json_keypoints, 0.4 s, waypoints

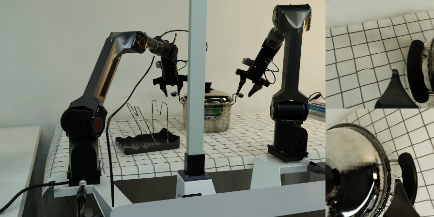R 368 -368 162, 46 21 -86, -29 -88 -37, 44. L 455 -75 156, 55 -27 -79, -30 -95 12, 44. Camera -736 299 326, 95 -26 -19, -27 -96 1
{"right": {"points": [313.4, -392.9, 265.3, 377.5, -339.5, 173.4, 359.0, -395.7, 149.9]}, "left": {"points": [388.9, -42.2, 250.4, 445.2, -105.3, 159.4, 464.3, -44.7, 151.7]}}

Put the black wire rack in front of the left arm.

{"right": {"points": [208.0, -339.8, 319.9, 282.4, -301.1, 228.3, 269.4, -362.3, 214.3]}, "left": {"points": [294.2, 1.7, 320.5, 353.6, -62.7, 232.6, 366.0, -1.5, 219.3]}}
